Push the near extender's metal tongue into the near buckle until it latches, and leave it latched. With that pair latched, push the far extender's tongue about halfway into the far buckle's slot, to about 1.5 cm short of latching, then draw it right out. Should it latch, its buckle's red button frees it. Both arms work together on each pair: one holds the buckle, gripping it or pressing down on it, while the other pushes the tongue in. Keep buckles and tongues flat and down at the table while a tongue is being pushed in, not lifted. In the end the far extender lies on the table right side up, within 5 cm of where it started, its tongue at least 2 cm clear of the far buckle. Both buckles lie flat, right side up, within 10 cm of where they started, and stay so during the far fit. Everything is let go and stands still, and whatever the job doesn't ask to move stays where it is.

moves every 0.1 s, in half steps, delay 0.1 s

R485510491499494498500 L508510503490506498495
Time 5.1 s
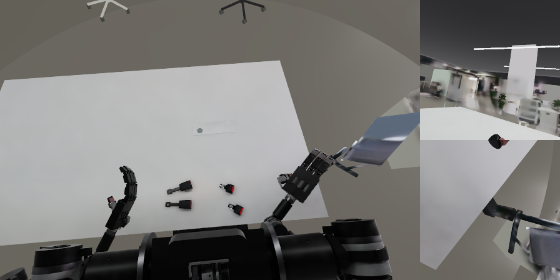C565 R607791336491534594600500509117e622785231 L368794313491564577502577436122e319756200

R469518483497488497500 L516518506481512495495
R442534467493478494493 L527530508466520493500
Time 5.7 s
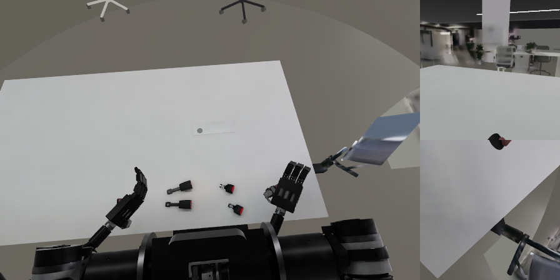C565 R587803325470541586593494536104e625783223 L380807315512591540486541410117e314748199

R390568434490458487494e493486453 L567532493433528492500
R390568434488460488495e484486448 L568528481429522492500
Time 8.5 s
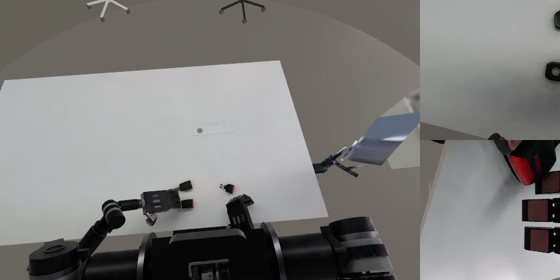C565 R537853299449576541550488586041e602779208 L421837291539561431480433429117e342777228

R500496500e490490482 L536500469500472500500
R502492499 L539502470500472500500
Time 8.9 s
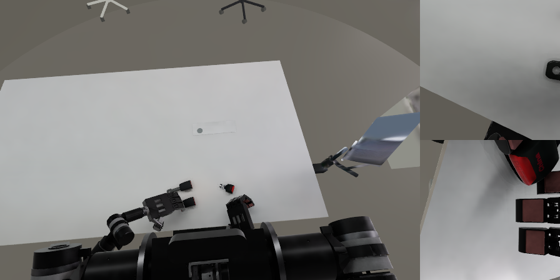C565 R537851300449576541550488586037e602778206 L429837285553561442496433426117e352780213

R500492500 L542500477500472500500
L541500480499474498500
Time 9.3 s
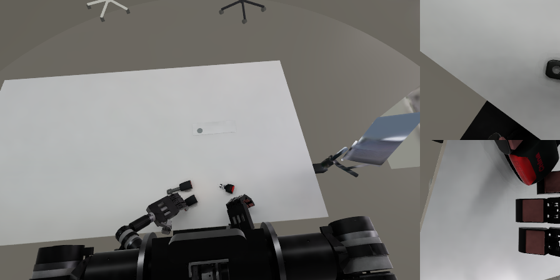C565 R537850300449576541550488585037e602778205 L437837281563561453510433426117e367782200

L496512500
L497516499e507500495
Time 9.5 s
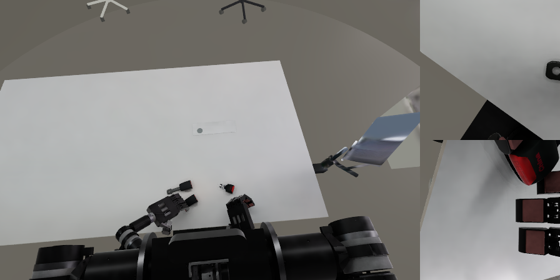C565 R537850300449576541550488586037e602778205 L437838281563561452509433426117e367781200

L497510499e508500494
hold
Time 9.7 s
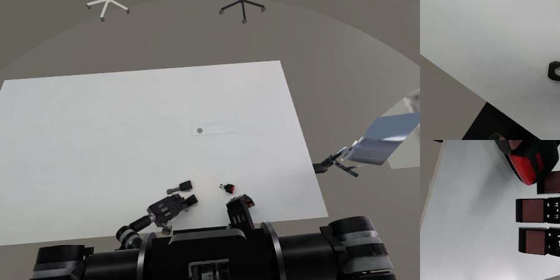C565 R537850300449576541550487586037e602778205 L437840281562562452509433426117e367781200

hold
hold
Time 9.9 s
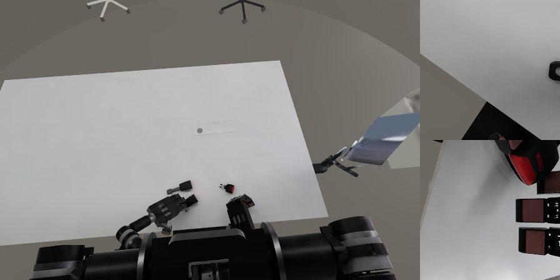C565 R537850300449576541550487586037e602778205 L436840281562561452509433426117e367781200

R485500511500490500500
R468502523500482500500
R444502542500468500500
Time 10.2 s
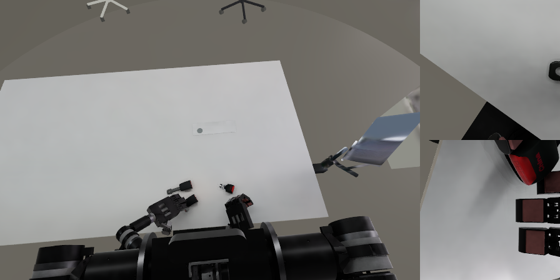C565 R534850301447576538546488588037e603778207 L436840281562561452509433426117e367781200

R424500555500456500500
R414500568502448499500
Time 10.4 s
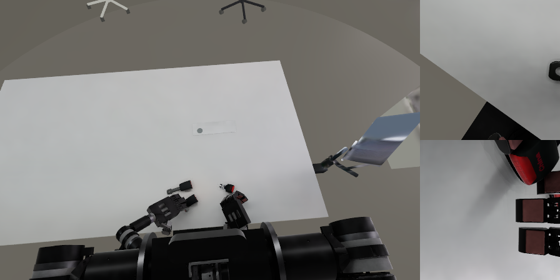C565 R527851306442576529533489594037e606781212 L436840281562561452509433426117e367781200

R406500574502444499500
R406500579502444499500
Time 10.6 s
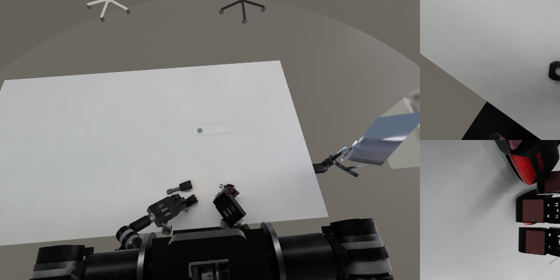C565 R517851312437576516513489599037e610785224 L436840281562561452509433426117e367781200

R406498579504444498500
R417500569504450498500
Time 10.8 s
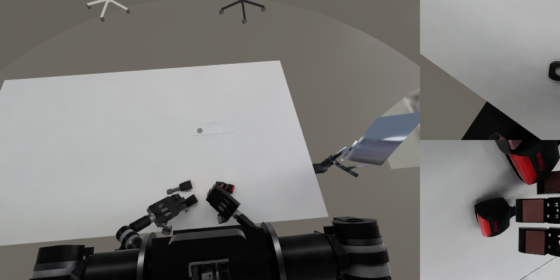C565 R506852320434575502491490599037e612788241 L436840281562561452509433426117e367781200

R425500563504456498500e455496603
R441502530505474498500
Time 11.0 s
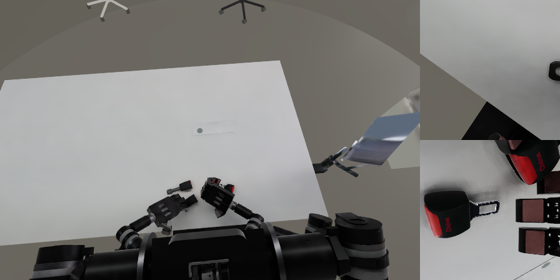C565 R497852326434575491475490596037e611788256 L436840281562561452509433426117e367781200

R449510503505484496500e447498513
R461504491504494498500
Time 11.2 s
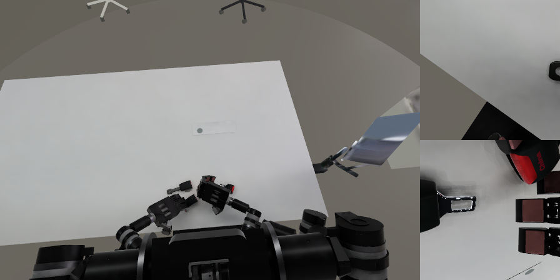C565 R492852328436576487467489594036e606788259 L436840281562561452509433426117e367781200

R469500483
R470500481
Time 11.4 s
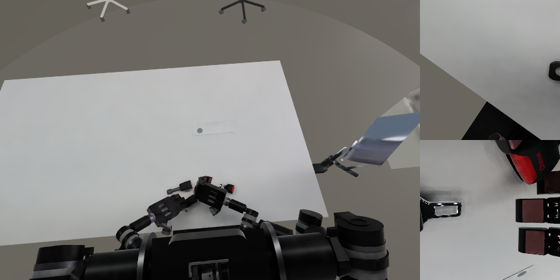C565 R488853327437576487465488593036e602787259 L436840281562561452509433426117e367781200

R470500482
R476500484
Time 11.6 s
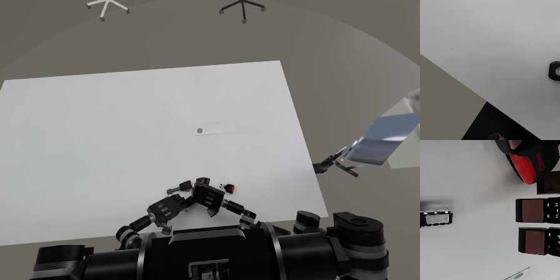C565 R485853325437576487465487593037e599787257 L436840281562561452509433426117e367781200

R478500485
R485500491
